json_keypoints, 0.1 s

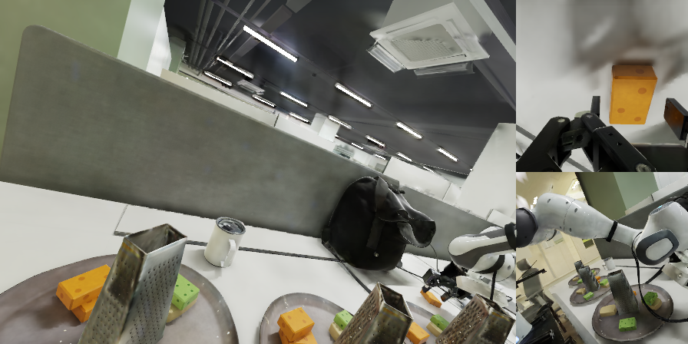R 623 -555 32, 27 -21 -94, 61 79 0, 66. Camera 312 513 346, 88 -45 -16, -37 -86 36
{"arm": {"points": [590.5, -530.2, 145.1, 597.2, -589.3, 32.5, 649.4, -521.5, 32.5]}}

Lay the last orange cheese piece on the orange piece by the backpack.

{"arm": {"points": [591.7, -530.8, 135.8, 599.7, -590.9, 23.8, 651.6, -523.5, 23.7]}}
